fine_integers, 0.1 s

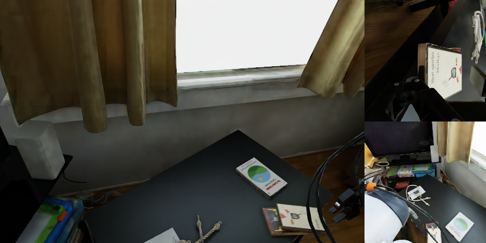R 282 -301 75, -2 85 -52, 24 51 83, 62. Camera 24 450 862, 73 -32 -60, -35 -93 6
28160,-30126,7467,-2992,-26153,-14571,6193

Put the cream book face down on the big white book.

28418,-29997,4777,-3099,-26163,-14661,6217
